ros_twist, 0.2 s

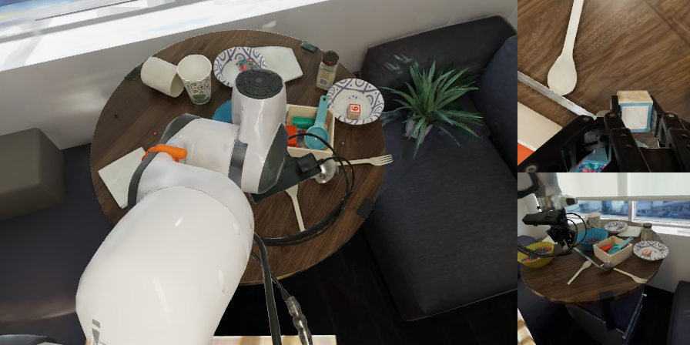R 413 -110 88, 0 0 -100, -45 89 0, 29. Camera 51 -113 861, 45 1 -89, 1 -100 0

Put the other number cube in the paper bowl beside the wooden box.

twist: {linear: {x: 0.117, y: -0.101, z: 0.098}, angular: {x: 0.00, y: 0.00, z: -0.30}}
gripper: {position: 0.000}
